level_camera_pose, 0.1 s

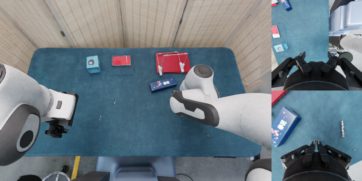R 253 807 265, 2 100 -3, 83 -3 -55, 7. L -251 545 115, 1 100 1, -8 1 -100, 85. Camera 866, 0 92 38, 100 0 0
R563702316502600497583497445007 L437636279501600501492501400085

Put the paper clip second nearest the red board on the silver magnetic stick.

R572699315500600500587500450000
